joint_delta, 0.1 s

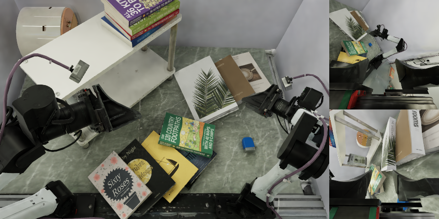R joints -33 97 51 -5 -72 9, 352 -339 136, 68 69 -24, 21 -50 -84, 64. L joints -43 46 68 -31 16 -52, 138 69 408, 50 -85 -13, -45 -39 80, 83. Camera -180 6 957, 52 -4 -86, -1 -100 4

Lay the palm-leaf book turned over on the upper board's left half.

R488528455604450578522 L498506504495496499501
